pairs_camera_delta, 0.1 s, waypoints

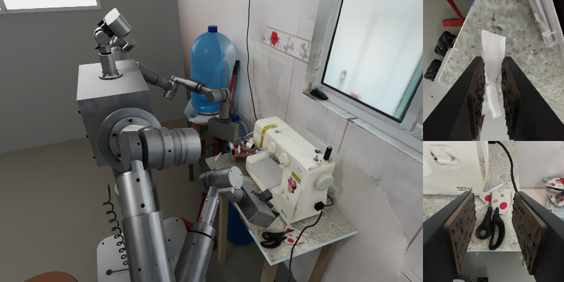R 192 223 815, 68 41 61, 38 52 -76, 28. L 51 51 1289, -4 90 44, 82 28 -49, 12. Camera 821, 0 -83 -56

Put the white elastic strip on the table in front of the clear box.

R: position x=+0 y=+0 z=+0 rotation rx=-0.2 ry=-0.1 rz=-0.1 grip=-1 | L: position x=+0 y=+9 z=+5 rotation rx=-0.2 ry=+0.2 rz=-0.3 grip=-5
